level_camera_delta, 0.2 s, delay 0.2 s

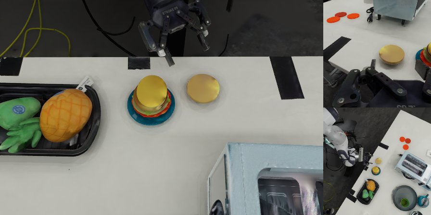R 61 513 381, 43 46 -78, -88 3 -47, 79. Camera 564, 1 89 46, 100 -1 0

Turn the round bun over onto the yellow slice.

R506498493494509500501
